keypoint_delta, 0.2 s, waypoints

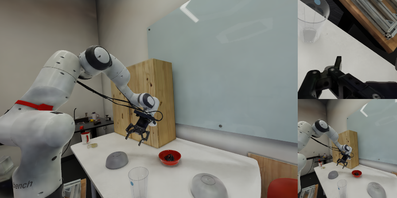R -119 291 711, -48 69 -54, -88 -36 32, 87. Camera 511, 0 5 100, 100 6 0

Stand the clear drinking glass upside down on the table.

R500512506548465461525492448
